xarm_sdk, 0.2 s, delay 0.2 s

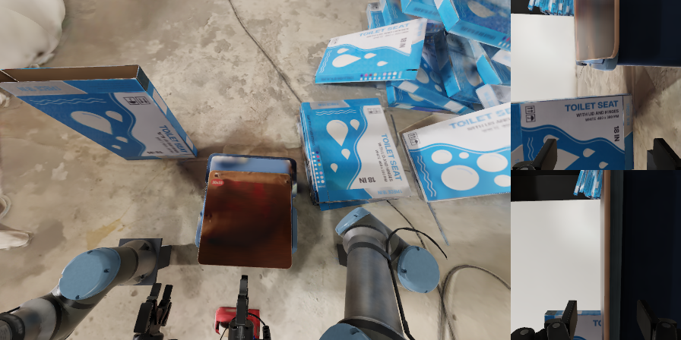R -45 33 299, 100 -5 0, 0 0 -100, 60. L -46 273 331, 96 -6 -27, -27 2 -96, 88. Camera 95 -2 968, 33 -1 -94, -1 -100 0
right.set_servo_cartesian([-44.9, 32.8, 298.6, -90.0, -0.3, -93.1])
right.set_gripper_position(579)
left.set_servo_cartesian([-46.2, 273.3, 330.5, -105.9, 0.3, -93.7])
left.set_gripper_position(850)

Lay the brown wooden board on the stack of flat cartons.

right.set_servo_cartesian([-32.8, 33.5, 298.5, -90.0, 0.3, -93.1])
right.set_gripper_position(389)
left.set_servo_cartesian([-46.1, 273.3, 330.7, -105.9, 0.3, -93.7])
left.set_gripper_position(849)
